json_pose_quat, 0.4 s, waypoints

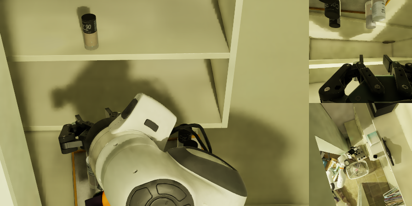R 692 -272 972, 86 -35 -37, 38 93 1, 47. Camera 169 65 1504, 57 -52 -63, -68 -74 -1
{"arm": {"position": [0.692, -0.272, 0.972], "rotation": [0.550, 0.164, 0.813, -0.103], "gripper": 0.047}}

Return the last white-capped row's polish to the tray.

{"arm": {"position": [0.790, -0.354, 1.058], "rotation": [0.564, 0.182, 0.795, -0.130]}}
